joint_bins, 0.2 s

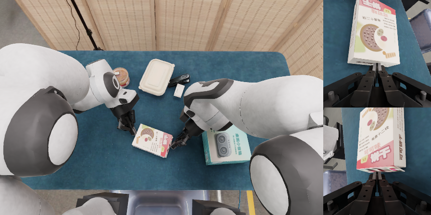R joints 11 19 3 -143 50 122 -140, 302 -41 40, -49 57 -66, 71 -19 -68, 1. L joints -3 22 0 -134 -28 117 71, 348 147 41, -56 -40 -73, -83 23 50, 1. Camera 148 10 847, 37 2 -93, 8 -100 1

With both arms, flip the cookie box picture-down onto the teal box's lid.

129 128 127 128 128 128 128 0 128 128 128 128 128 128 128 0
